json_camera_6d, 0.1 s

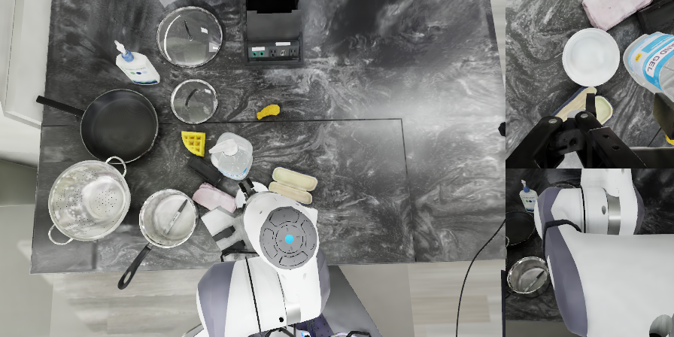R 6 86 664, -11 1 99, -51 -86 -4, 50. Camera 957, 0 -13 -99
{"arm": {"position": [0.006, 0.086, 0.664], "rotation": [-0.851, 0.515, -0.100, -0.513, -0.857, -0.045], "gripper": 0.050}}

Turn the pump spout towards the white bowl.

{"arm": {"position": [-0.009, 0.031, 0.628], "rotation": [-0.894, 0.443, -0.061, -0.446, -0.893, 0.053], "gripper": 0.050}}
